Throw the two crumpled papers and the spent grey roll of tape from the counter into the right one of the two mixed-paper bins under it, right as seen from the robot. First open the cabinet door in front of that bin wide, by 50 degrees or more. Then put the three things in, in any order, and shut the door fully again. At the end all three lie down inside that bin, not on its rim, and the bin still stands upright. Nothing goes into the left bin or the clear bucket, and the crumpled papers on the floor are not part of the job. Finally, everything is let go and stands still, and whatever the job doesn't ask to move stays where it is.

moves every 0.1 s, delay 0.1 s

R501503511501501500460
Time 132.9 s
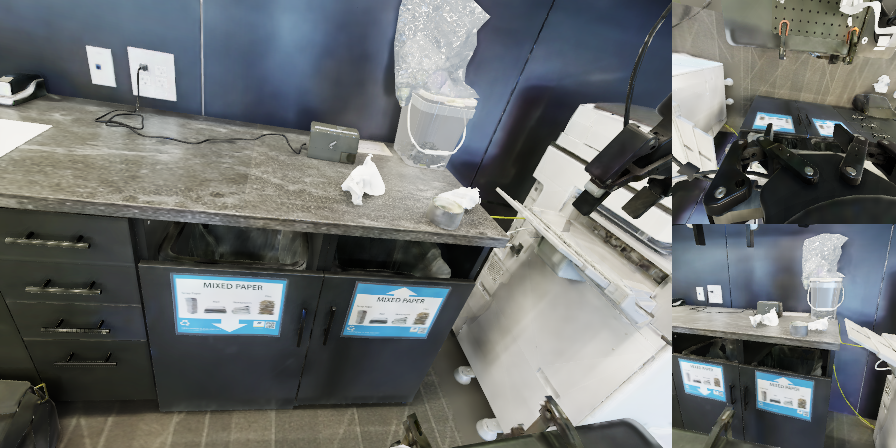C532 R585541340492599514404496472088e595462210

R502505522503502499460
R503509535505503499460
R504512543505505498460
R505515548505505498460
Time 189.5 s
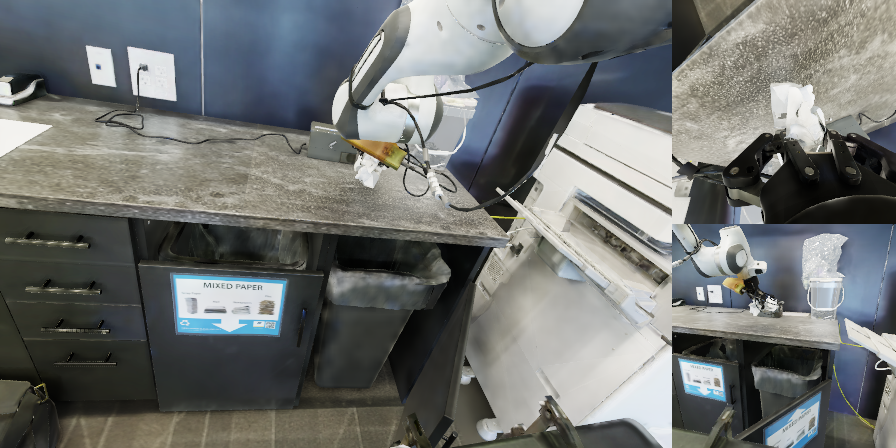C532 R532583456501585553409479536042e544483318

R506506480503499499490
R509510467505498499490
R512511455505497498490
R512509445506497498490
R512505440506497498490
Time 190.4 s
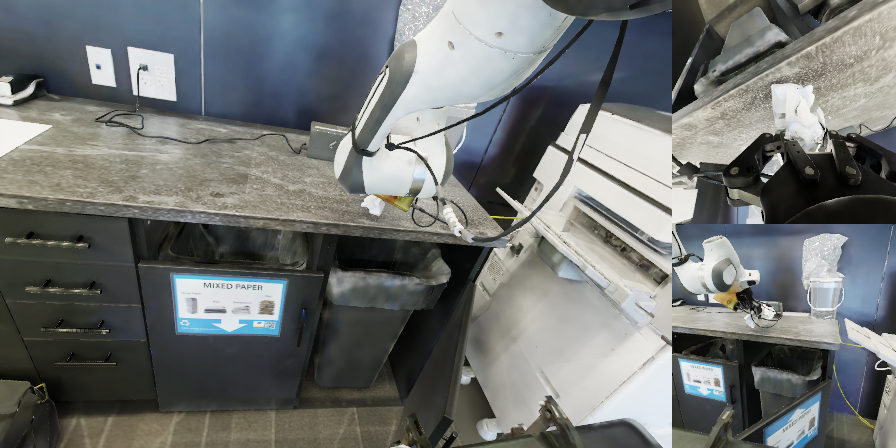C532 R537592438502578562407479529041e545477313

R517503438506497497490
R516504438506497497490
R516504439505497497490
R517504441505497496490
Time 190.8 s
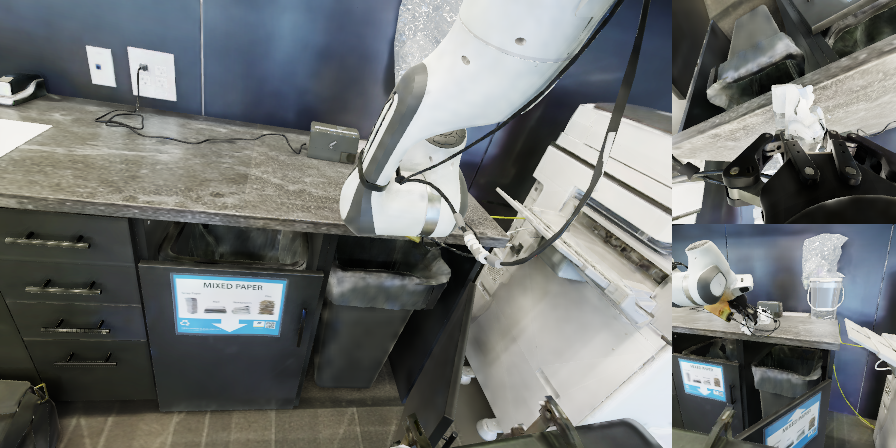C532 R540595424502574567405480525041e545474311

R517505443505497496490
R518506444505497496490
R517509445504496496490
R518512447504496496490
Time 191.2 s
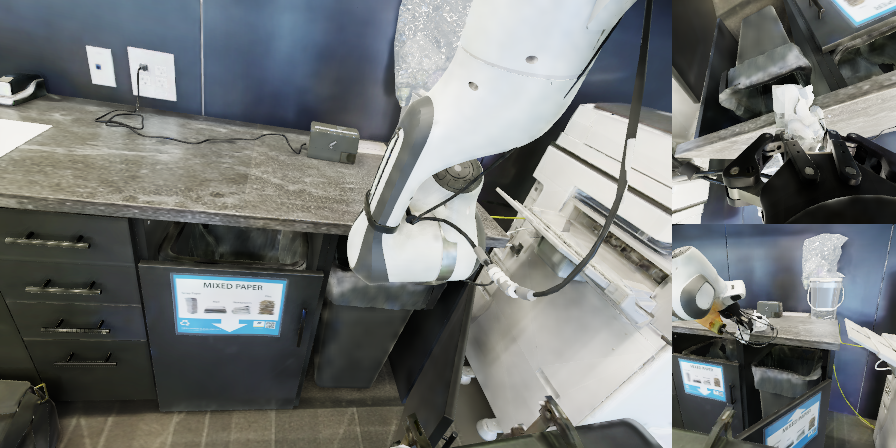C532 R544600410503571570404483521041e545474310

R519517451502496495490
R520522455501496495490
R520528463499496495490
R520532469497496495490
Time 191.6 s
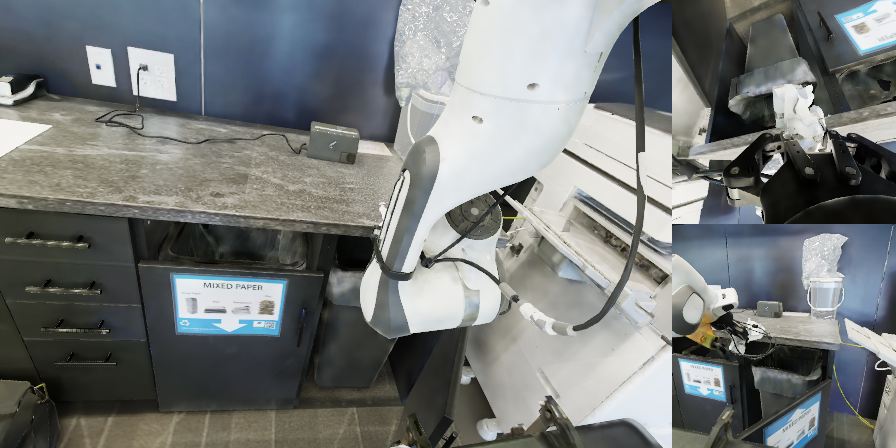C532 R547606397503571570402488516041e543477311

R520536478495496495490
R519538485494496495490
R518539495494496496490
R517540504493495496490
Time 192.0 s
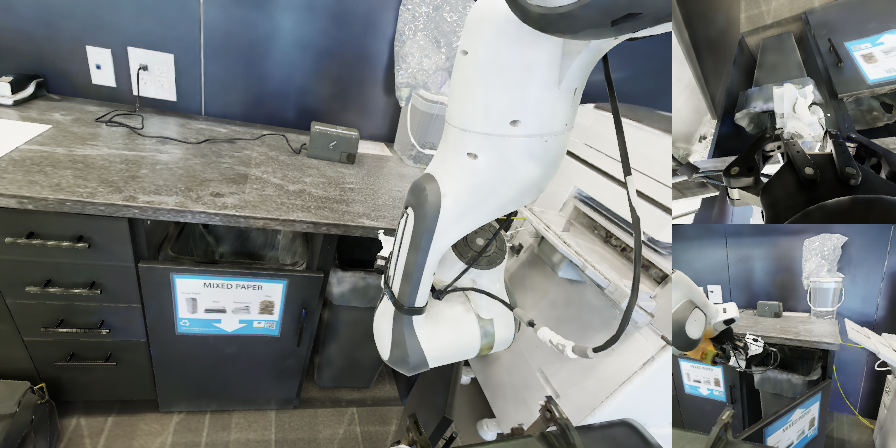C532 R552618391503576565401494512041e542483316

R516541513494495496490
R517540519495496496490e504532522
R516537525498496496490e504536522
R515535529500496496490
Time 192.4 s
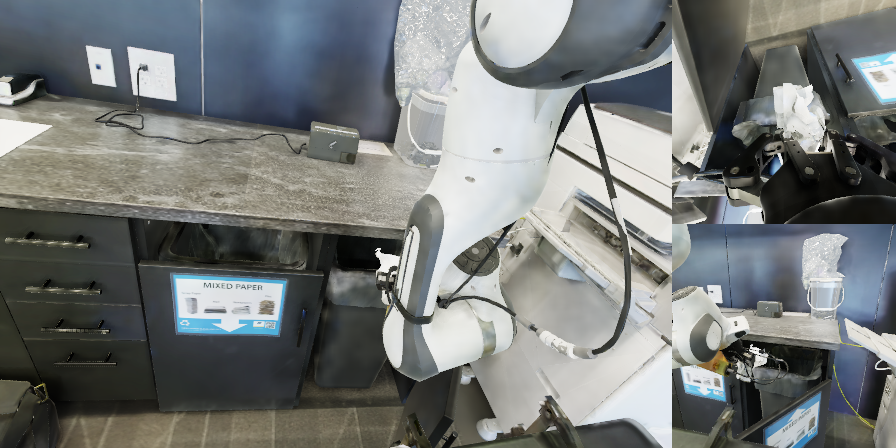C532 R555631394503580559400498507041e544491323

R515531535503496497490
R514527540505496497490
R514521545508496497490
R512517548510496498490
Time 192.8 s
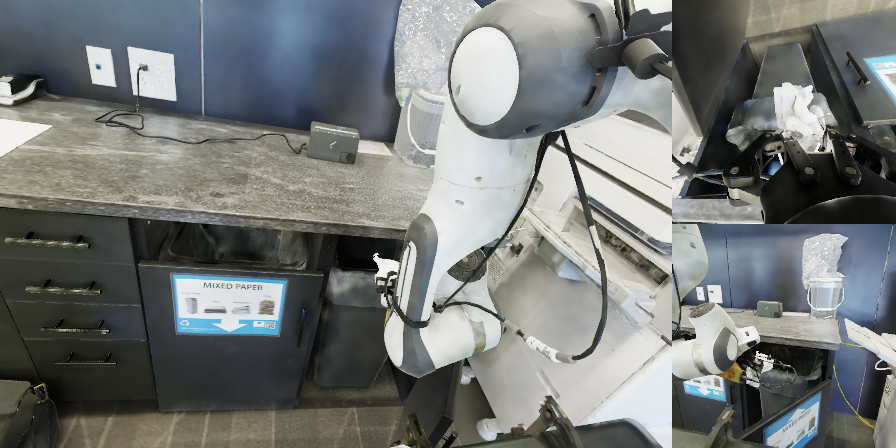C532 R558640403502580560400499504041e546502329

R510511550512495498490
R508507551514495499490
R507504551516495499490
R506502552517495499490
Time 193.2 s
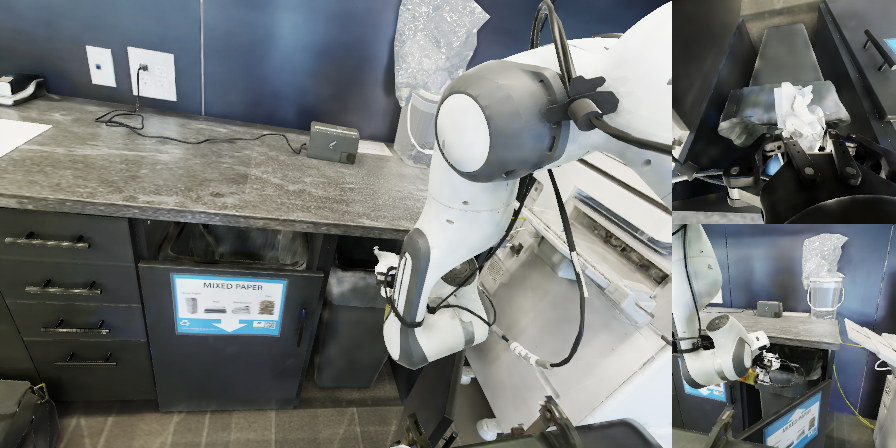C532 R561645417501574567400500502041e549513333

R504500552518495499490
R504498553518496499490
R504497553519497499490
R504495553519497500490
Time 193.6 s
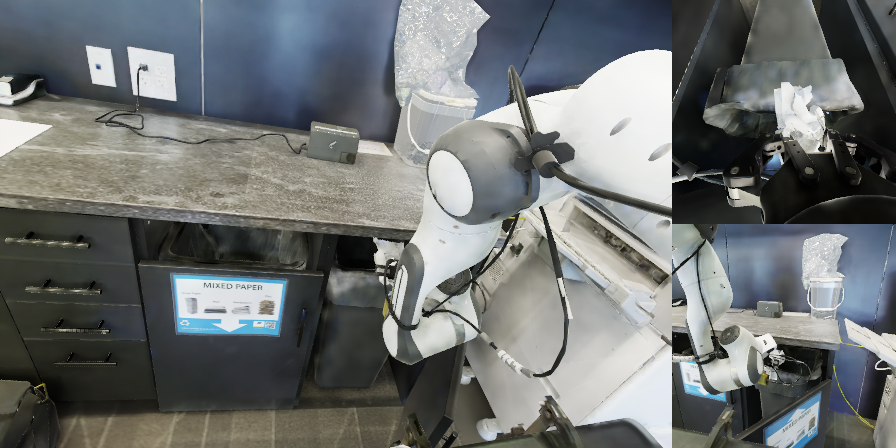C532 R562646431498565576400499498041e551525335

R503495539515498499490
R503495536514498499490
R502493534514498499490
R502491533514498499490
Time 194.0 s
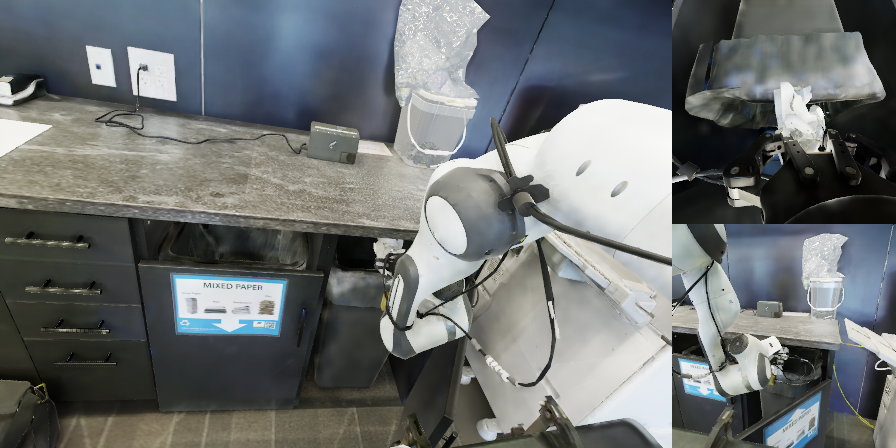C532 R563647442497556583400499497041e555536336

R502491526512498499490
R502492522511499499490
R502492520510499499490
R501492518509499499490e512521499
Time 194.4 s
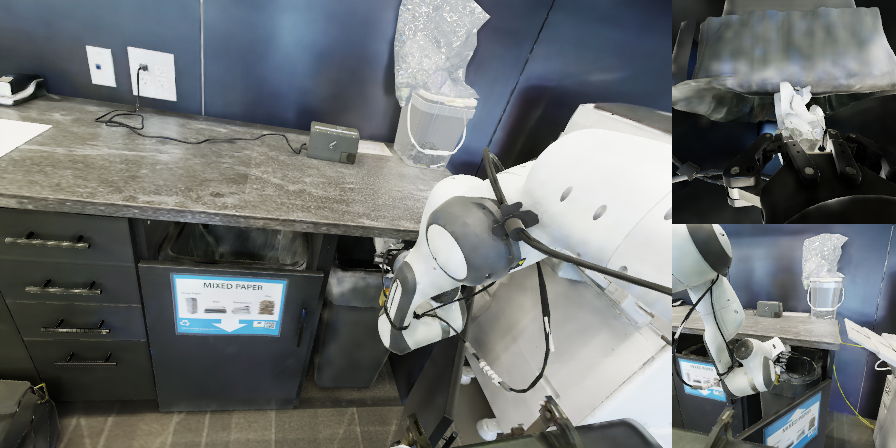C532 R563647449495550586400498496041e558543336

R501492516509499498490e512518499
R502492515508499499490
R503492514508500499490
R502492513507500499490
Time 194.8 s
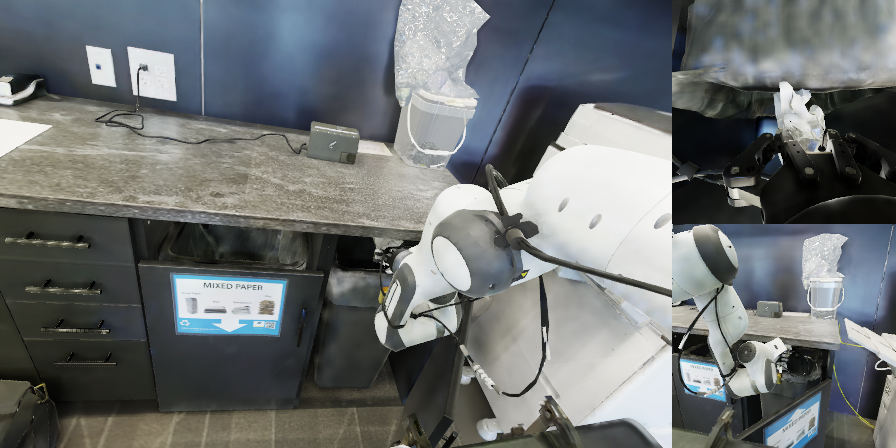C532 R563647453494546588400498494041e561547336

R501493511506500499490
R500494507505500499540
R501494505504501499540
R501495503504501498540
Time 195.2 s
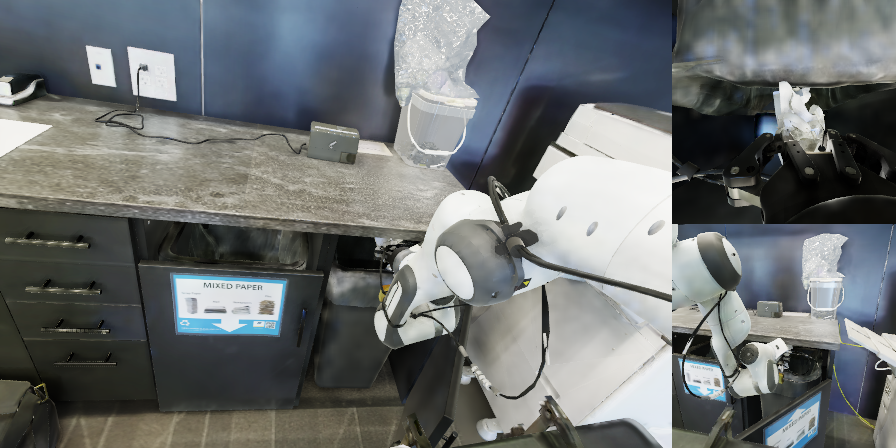C532 R563646456493544590400498494045e563550336

R501495502503501498540
R501495502503501498531e502502500
R501495501503501499522
R501495501503501499513
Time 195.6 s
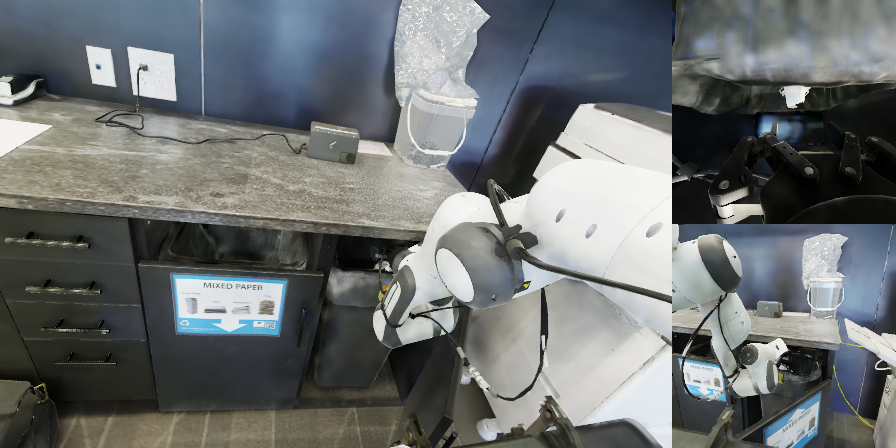C532 R563646456494543590400499494080e563551335

R501495501502500499505
R501497500
hold
hold
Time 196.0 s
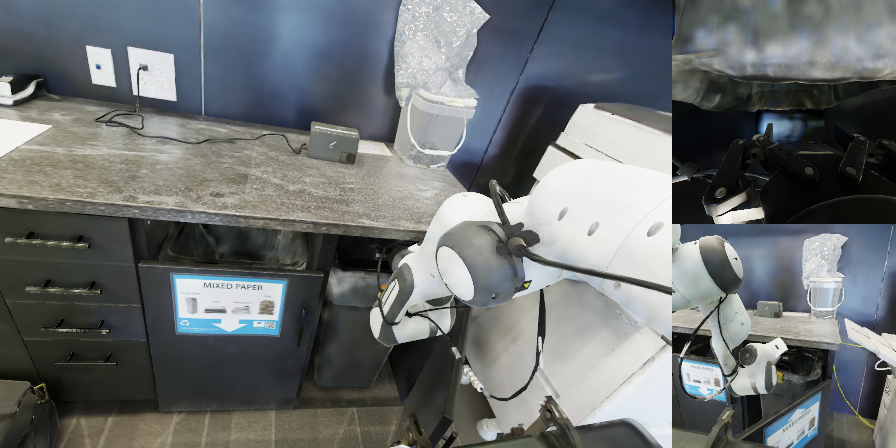C532 R563645457495541591400500494088e564551335

hold
hold
hold
hold
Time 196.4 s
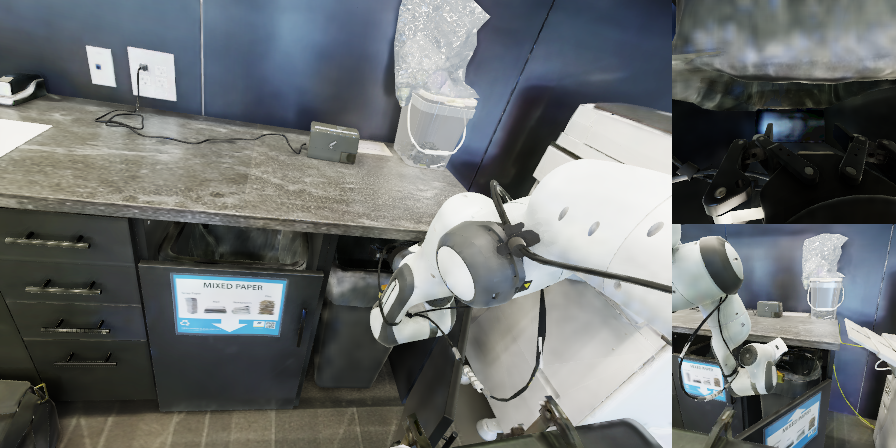C532 R564645457495541591400500494088e564551335

hold
hold
hold
hold
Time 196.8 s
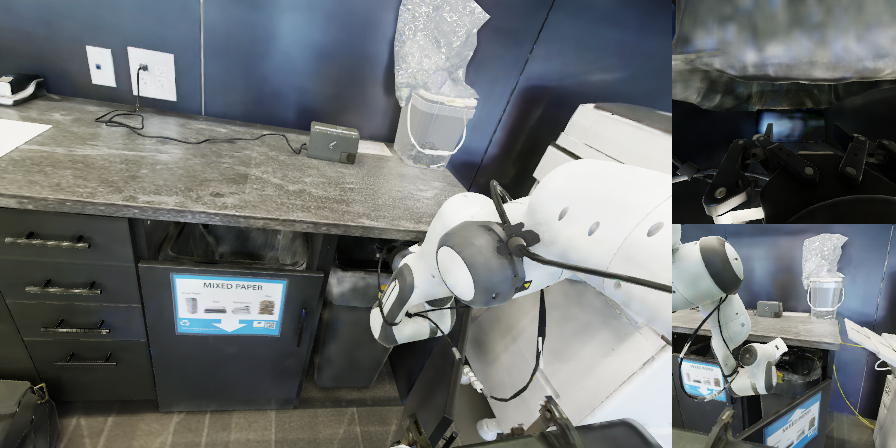C532 R563645457495541591400500494088e564551335

hold
hold
hold
hold
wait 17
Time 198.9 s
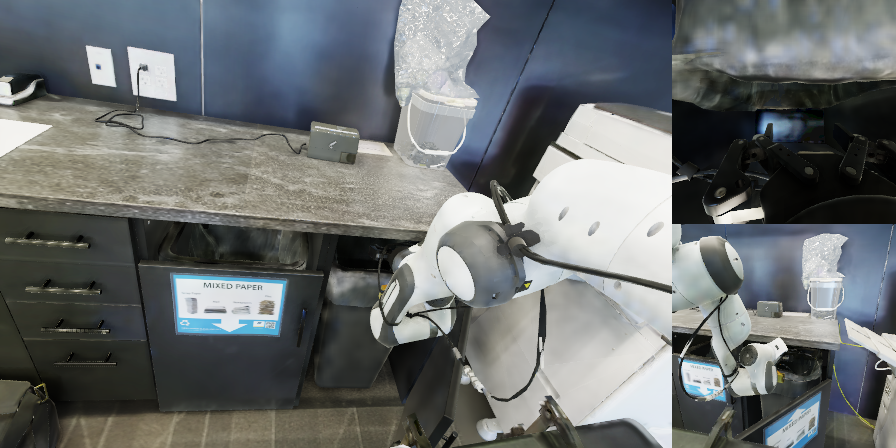C532 R563645457495541591400500494088e564551335

hold
hold
hold
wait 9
R502496490499500500460
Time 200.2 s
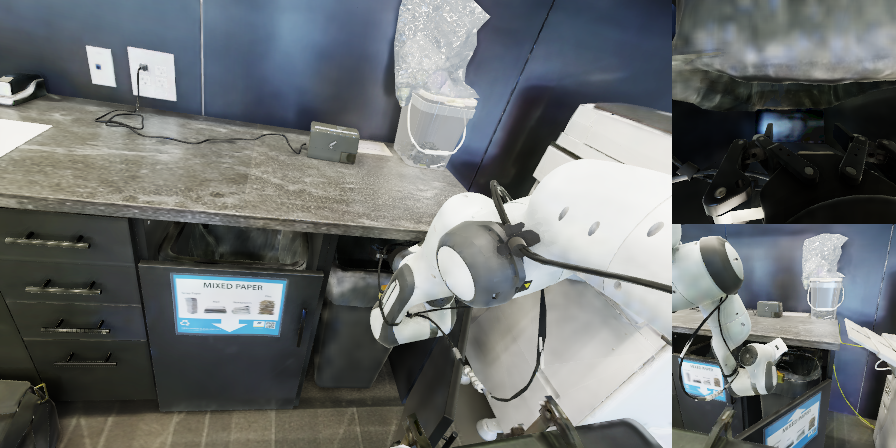C532 R564645456495541591400500494088e564551336

R505493480497501500460
R510490468495501500460
R513487460492502500460
R517486456490503500460
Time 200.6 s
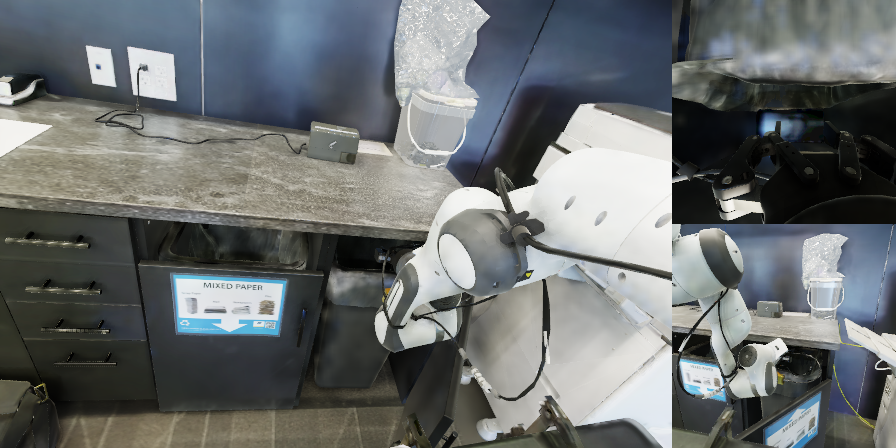C532 R566644452494542590400500494061e563546337

R521485454488503500460
R525485454487504500460
R528485454486505500463
R533486456486505500472
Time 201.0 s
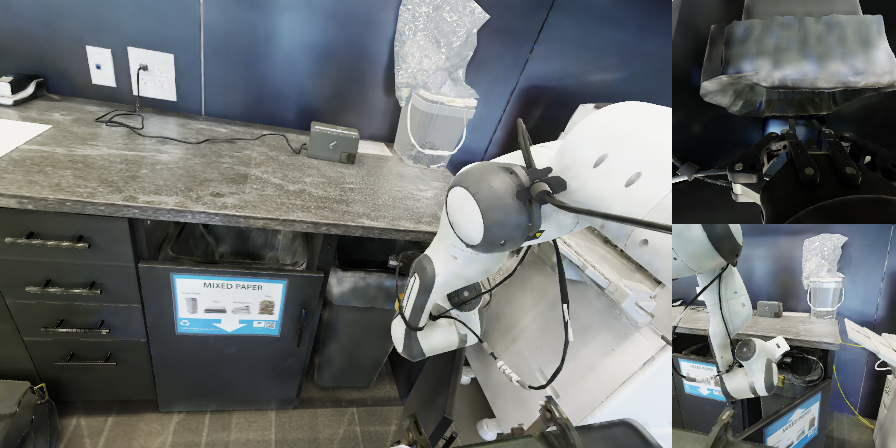C532 R571642440496551586400499496024e563533339

R537487459486506500481
R541489461485506500491
R542492463485506500500
R542494464484506500500
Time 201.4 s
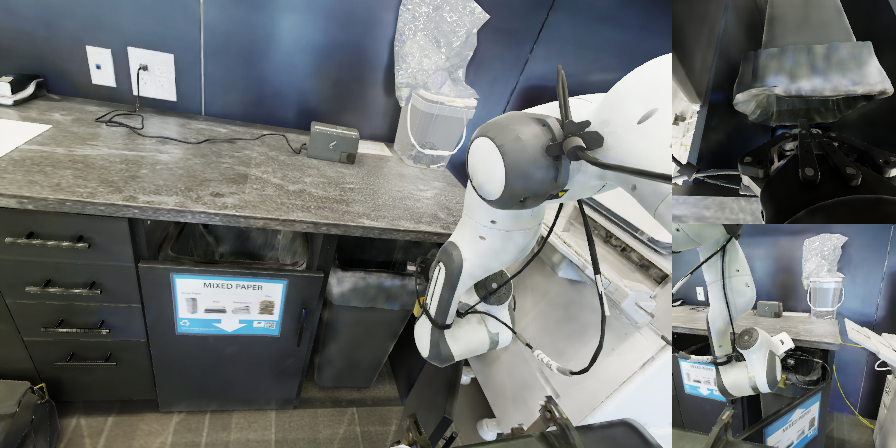C532 R580639429499561579400498500000e565520340

R542496465484507499500
R542497465484507499500
R541498466485506500500e529461497
R540499466485506500500e532464496
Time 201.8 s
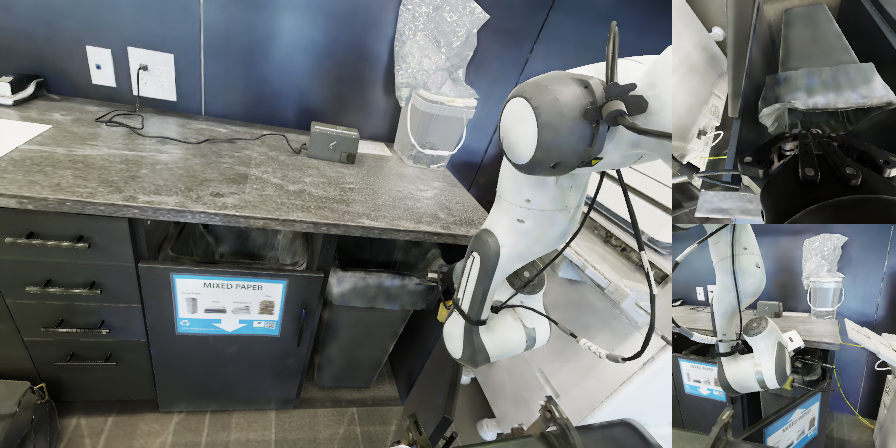C532 R592639419502571570400499505000e571510340

R541500467485506500500
R540501468485505500500
R539501469485504500500
R540501470485504501500
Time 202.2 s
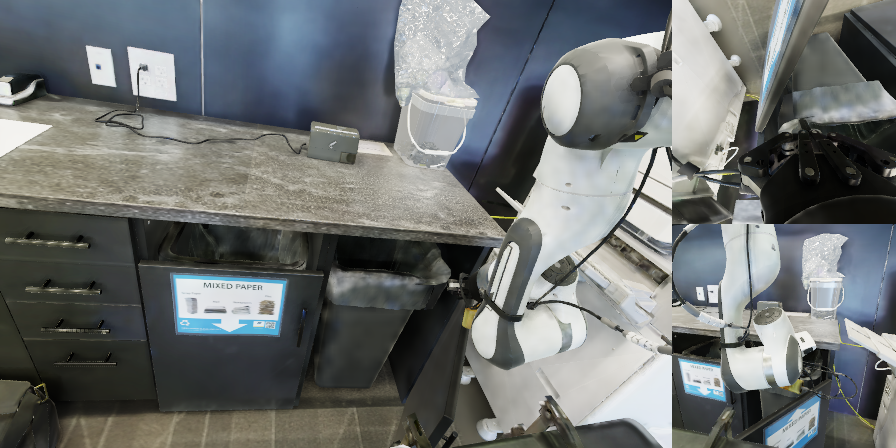C532 R603640408505581559400499509000e581502339

R541502471484504501500
R541504473484504501500
R542506475484504501500
R536516480485504501500
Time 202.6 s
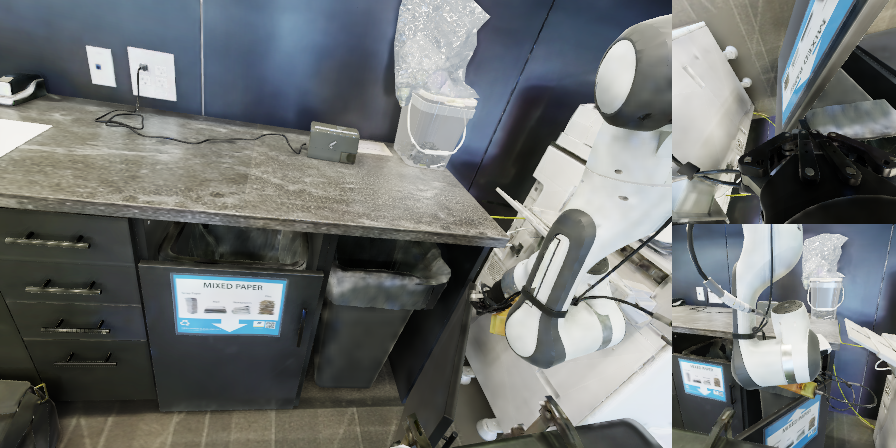C532 R614642399504589546401499511000e592496337

R531526485486504501500
R519536496490503501500
R509544505493502500500
R497541512496502500500
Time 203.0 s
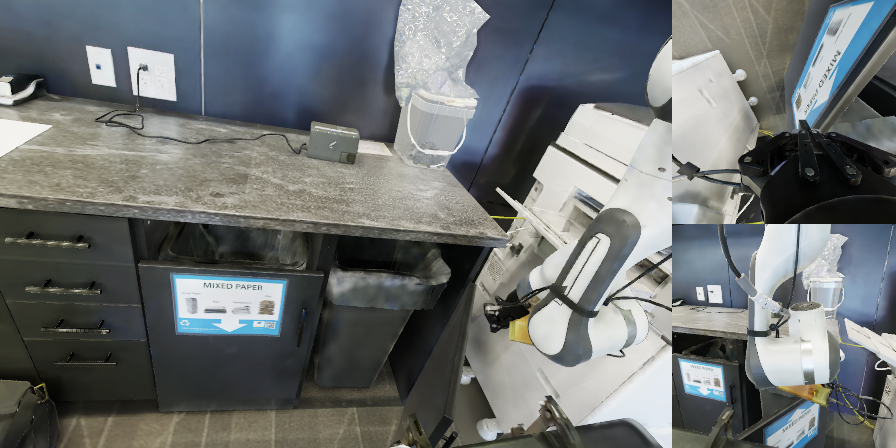C532 R621648392503594533401499514000e603495335

R488537516497501499500
R487527518
R490517518
R493511518500502497500
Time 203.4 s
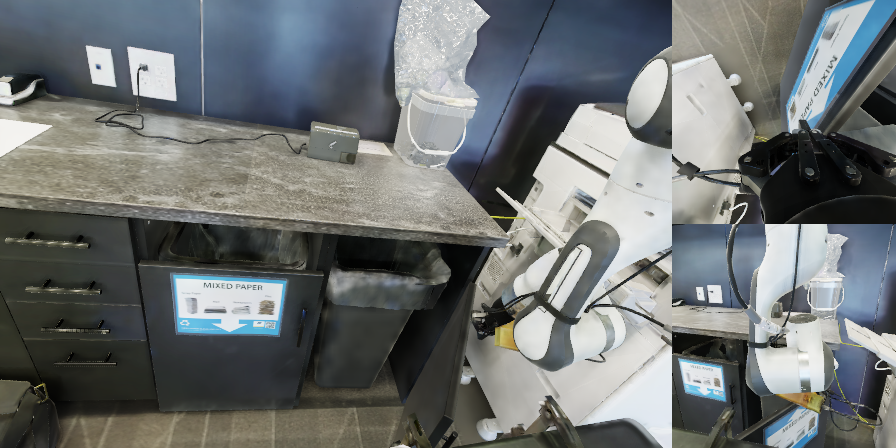C532 R616656393501595531401497512000e602501337

R494508516501502497500
R491507517502501497500
R485507519504499497500
R475507526507497497500
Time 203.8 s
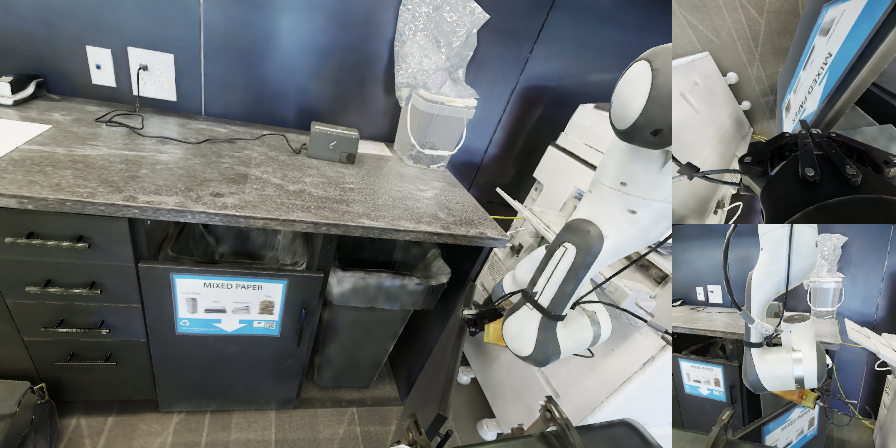C532 R612656396502595531401498511000e598502338

R467507531510495497500
R462507537513494498500
R460507541515492498500
R463507545516492498500
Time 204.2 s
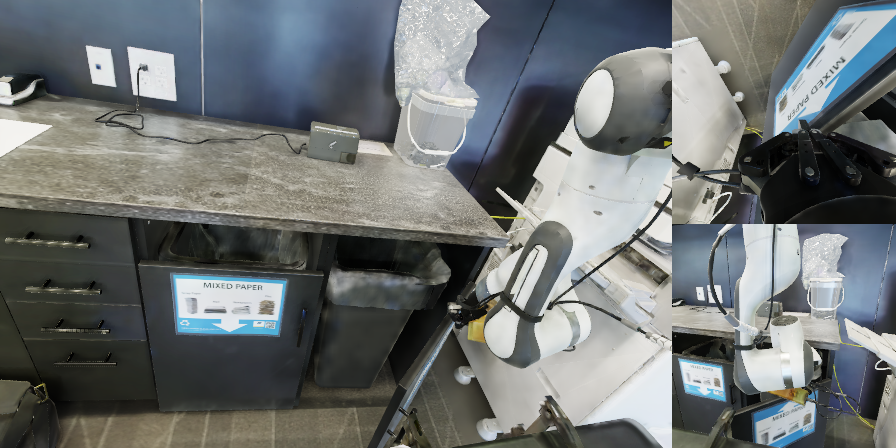C532 R603656401501592539400498507000e589505340

R467507548517491497500
R474507551517492497500
R479506552517492497500e485542505
R489506542514494497500e492535504
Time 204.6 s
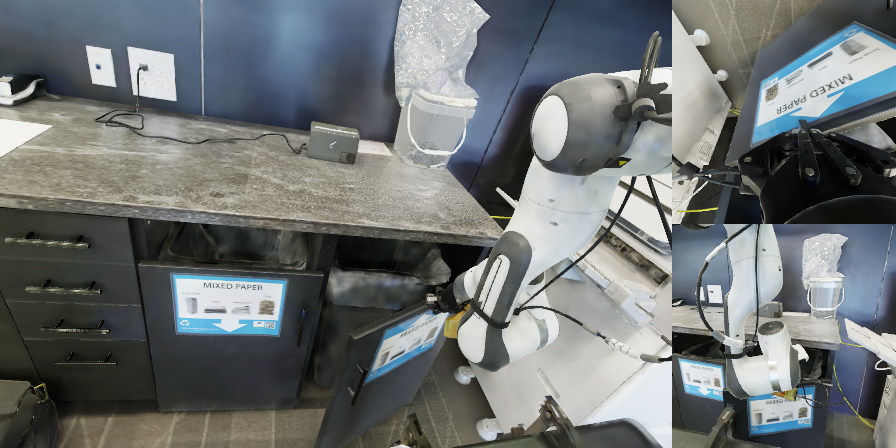C532 R591656411496586551400497498000e581512342

R493506540513495498500
R495506537512496498500
R497506536512497498500
R499507529510498498500
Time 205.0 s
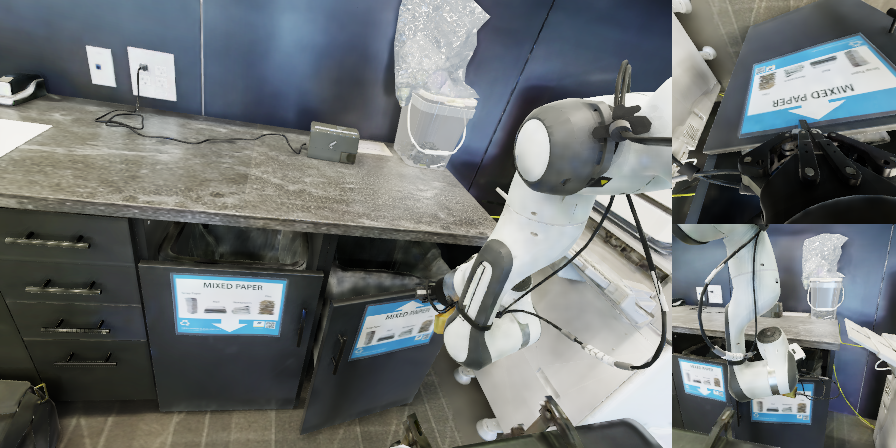C532 R586656420493580559400497492000e580519342

R500507526509498498500
R501506525508498498500
R501505524508499498500
R502504524508499498500
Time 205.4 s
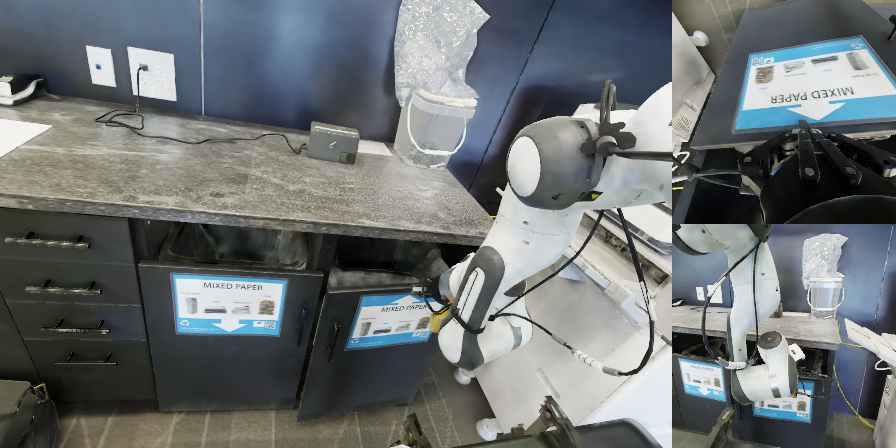C532 R584657425491576564401497489000e580523343

R503504521507499498500
R503504520507499498500
R504504520506500498500
R505504520506500498500
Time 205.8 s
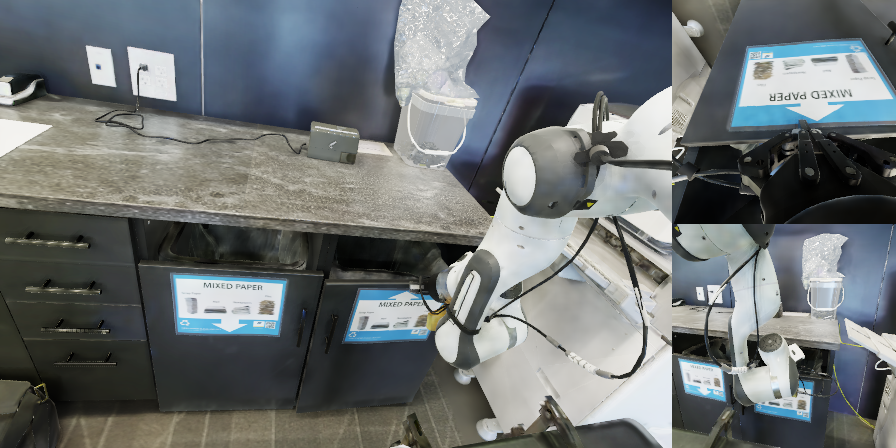C532 R583657428490574566401498487000e580526343

R506504518505500498500e507516500
R506504515505501498500e507514500
R507504513504501498500
R507504511503501498500
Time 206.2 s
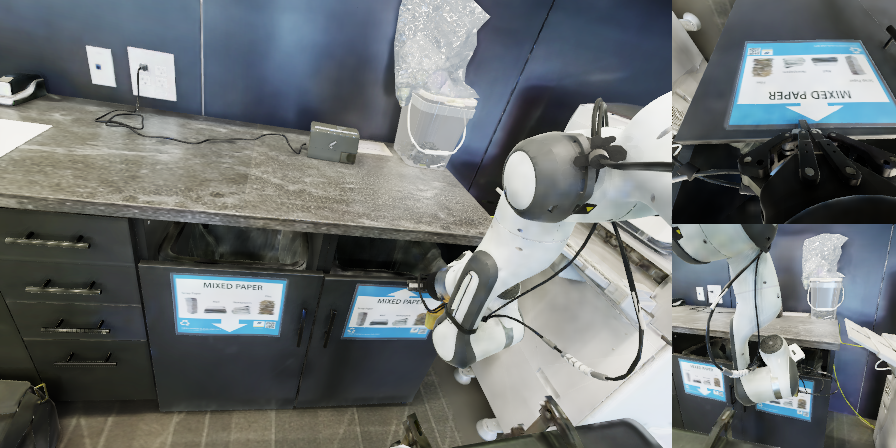C532 R583657430489573568401498486000e581528343

R507504510503501498500
R507504509503501498500
R506504508502501499500
R504503506
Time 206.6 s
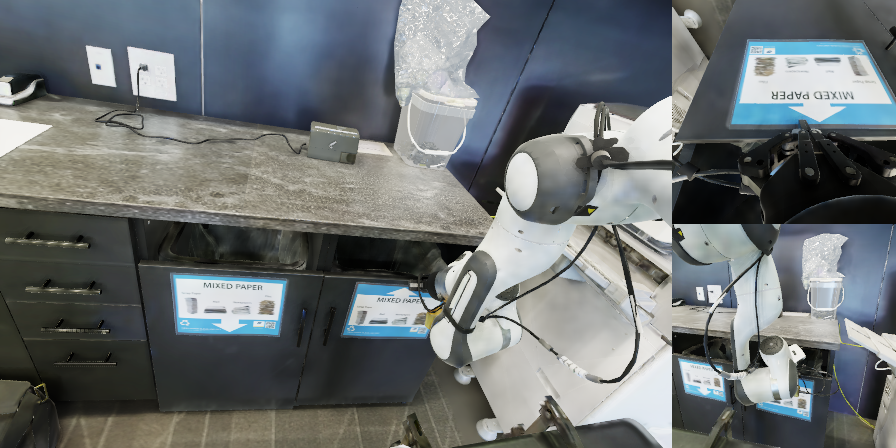C532 R584657431490572569401499487000e582529343

R502501505
R501499505
R500497505
R499497505
